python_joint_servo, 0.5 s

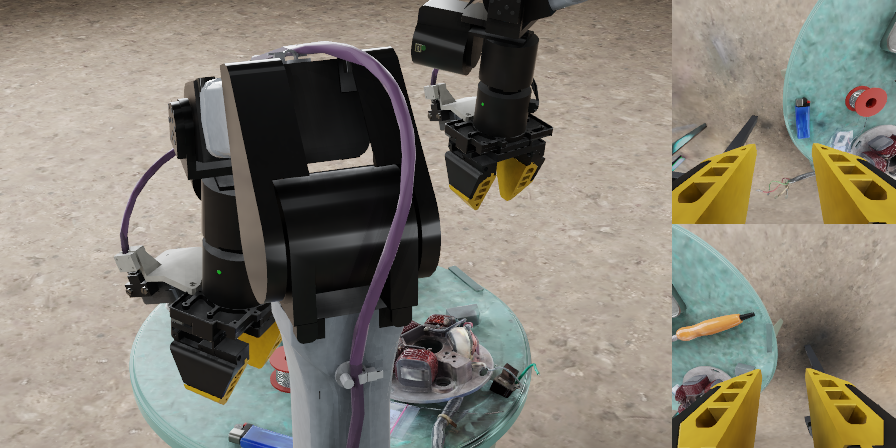R joints 17 98 76 -64 2 33, 310 -242 104, 8 -2 -100, -27 -96 0, 39. L joints -30 95 73 -64 -3 -44, 272 180 104, 8 1 -100, 25 -97 1, 50. Camera -286 662 642, 60 -65 -48, -74 -68 0
right.servo_j([0.299, 1.707, 1.324, -1.116, 0.042, 0.569])
right.gripper.move(0.039)
left.servo_j([-0.525, 1.663, 1.281, -1.118, -0.049, -0.776])
left.gripper.move(0.050)

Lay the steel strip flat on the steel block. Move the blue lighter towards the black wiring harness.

right.servo_j([0.343, 1.818, 1.340, -1.083, 0.019, 0.678])
right.gripper.move(0.030)
left.servo_j([-0.581, 1.776, 1.292, -1.076, -0.010, -0.912])
left.gripper.move(0.043)
